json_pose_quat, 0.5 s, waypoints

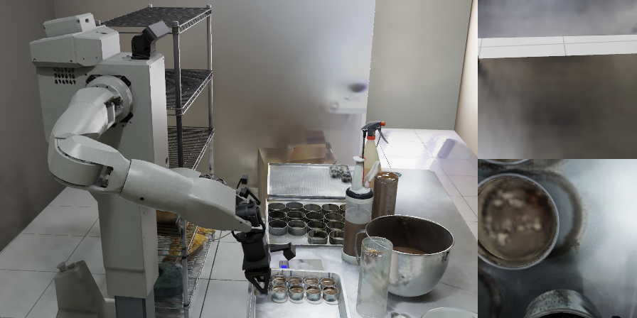R 554 -503 51, 23 2 -97, 7 -100 -1, 40. L 447 237 -69, 93 -2 -38, -1 -100 1, 89. Camera 684 -1768 873, -14 93 -34, 99 15 0
{"right": {"position": [0.554, -0.503, 0.051], "rotation": [0.007, -0.993, -0.035, -0.115], "gripper": 0.040}, "left": {"position": [0.447, 0.237, -0.069], "rotation": [0.009, 0.830, -0.002, 0.558], "gripper": 0.089}}

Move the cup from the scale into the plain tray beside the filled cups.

{"right": {"position": [0.554, -0.502, 0.030], "rotation": [0.007, -0.993, -0.036, -0.115], "gripper": 0.000}}
